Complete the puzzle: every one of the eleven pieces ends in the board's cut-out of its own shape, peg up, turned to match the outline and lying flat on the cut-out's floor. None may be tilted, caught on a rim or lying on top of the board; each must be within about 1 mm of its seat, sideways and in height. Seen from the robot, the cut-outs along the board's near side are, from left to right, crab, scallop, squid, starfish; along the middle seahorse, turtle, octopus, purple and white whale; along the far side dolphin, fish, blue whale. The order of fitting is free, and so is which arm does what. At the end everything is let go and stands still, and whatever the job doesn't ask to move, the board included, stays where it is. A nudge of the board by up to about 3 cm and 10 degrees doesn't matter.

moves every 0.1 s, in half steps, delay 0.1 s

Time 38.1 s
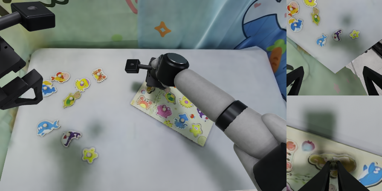C567 R515651326487599508516495599011e555567249 L447579288503600498575497434089e414506224

R510502494
R508504494
R506504494
R504504496
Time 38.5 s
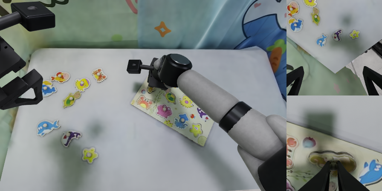C567 R516651326487599508516495599011e557567249 L447579288503600498575497434089e414506224

R502502498
R502502498
R502502498
R502502498
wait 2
R500500498500500500514
R500500498500498500511
R502500500500500500509
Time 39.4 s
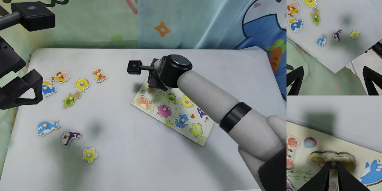C567 R516652325487599507516495599020e557567249 L447579288503600498575497434089e414506224

hold
hold
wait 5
R486478505500502504508
R474456509502504508508
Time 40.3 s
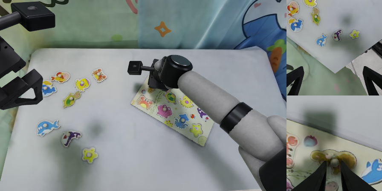C567 R514651325486599507517496599025e556566249 L447579288503600498575497434089e414506224

R449456514503506512505
R435464521503506514500
R433482513501506514500
R425490511501504516500
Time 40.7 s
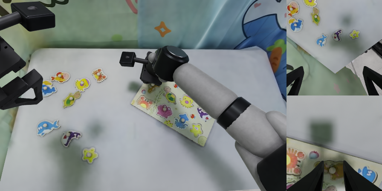C567 R504644328478597509520495598028e554566250 L447579288503600498575497434089e414506224

R429496511501506514500
R431498511501508514500
R425498511501506514500
R425502513501506514500
